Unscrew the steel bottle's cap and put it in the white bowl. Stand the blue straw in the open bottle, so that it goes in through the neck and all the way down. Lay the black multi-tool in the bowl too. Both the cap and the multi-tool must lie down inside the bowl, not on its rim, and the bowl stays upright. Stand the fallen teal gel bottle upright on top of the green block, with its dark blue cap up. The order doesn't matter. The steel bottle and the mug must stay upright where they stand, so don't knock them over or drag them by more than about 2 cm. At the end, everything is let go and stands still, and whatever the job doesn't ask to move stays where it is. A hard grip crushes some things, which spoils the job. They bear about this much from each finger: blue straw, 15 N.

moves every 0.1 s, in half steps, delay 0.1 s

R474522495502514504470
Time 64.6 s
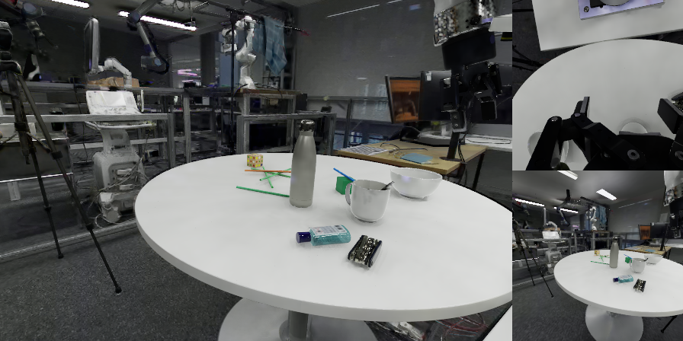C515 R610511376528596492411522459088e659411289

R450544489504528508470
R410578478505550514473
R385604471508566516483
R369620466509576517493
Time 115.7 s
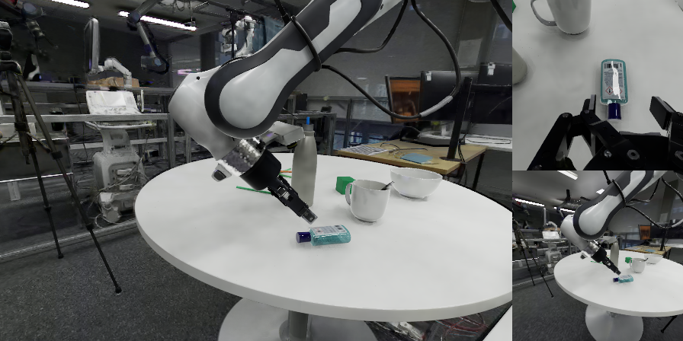C515 R534558379571569515521500402073e583446343

hold
hold
hold
hold
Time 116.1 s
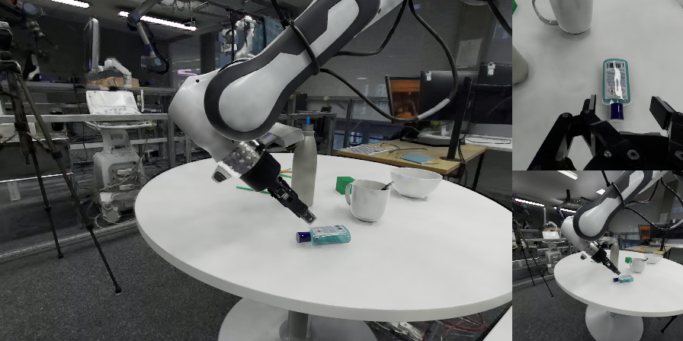C515 R533558380571569515521500402073e582447344

hold
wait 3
R516514505
R531528509
R556554513
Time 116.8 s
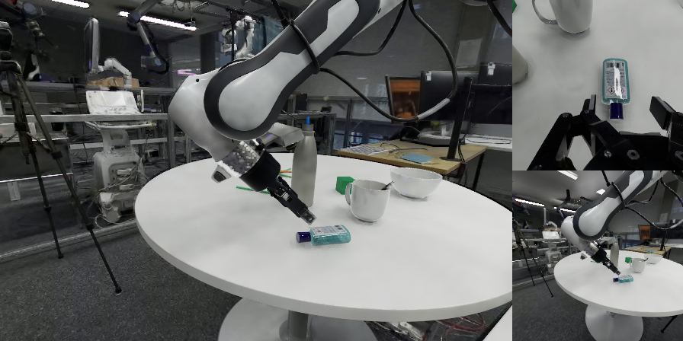C515 R534559380571569515521500402073e583447344

R574578515
R574576512
R567566509
R546542506503502505500
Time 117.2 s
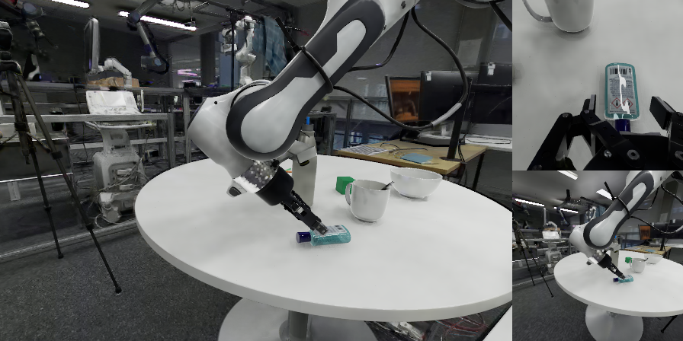C515 R542568382572568514522498402073e584447347

R530524501505502507500
R516512500506502505500
R511504499506502505500
R508500499506502505500
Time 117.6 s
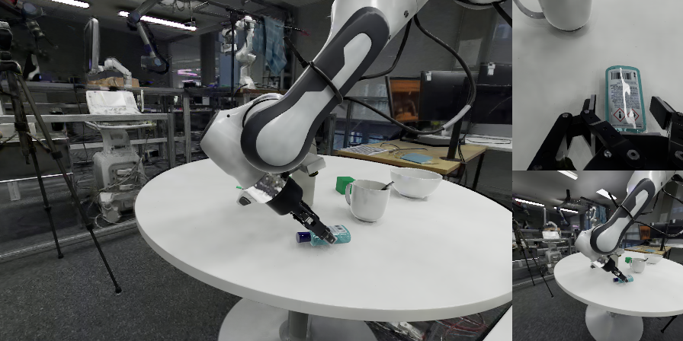C515 R546572383572568514521497402073e585447348

R508500499506502505500
R508500499506502505500
R508500499506502505500
R508498499
R506496499
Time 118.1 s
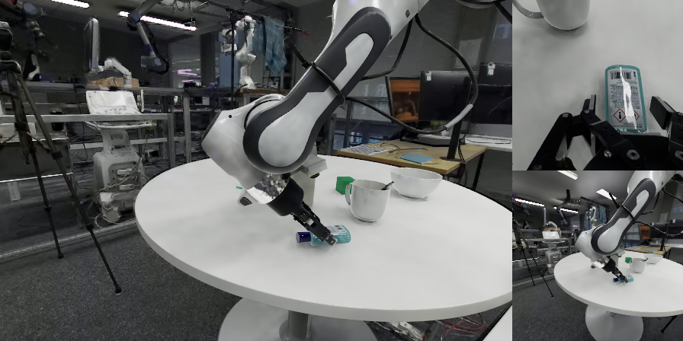C515 R547573383571569514520499402073e585446348

R503494500
R501496498
hold
hold
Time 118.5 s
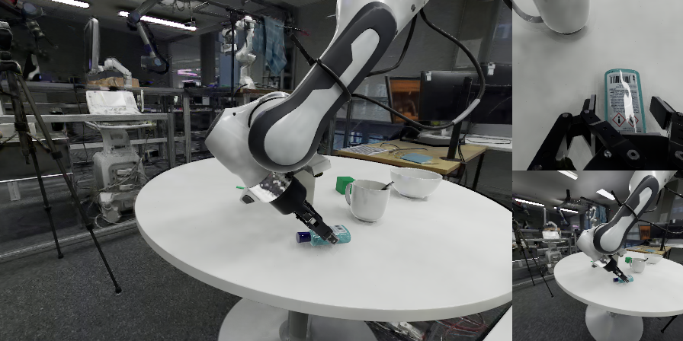C515 R548572383571569515520501402073e586445347

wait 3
R497502500
R497502500
R497502500
R497502500
R497502500497500500460
R497502500497500500460
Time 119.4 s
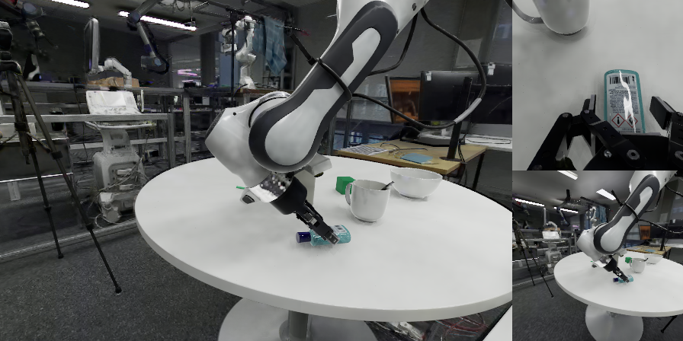C515 R548572383571569516521501402072e586444347

R497502500497500500460
R497502500497500500460
R497502500497500500460
R497502500497500500460
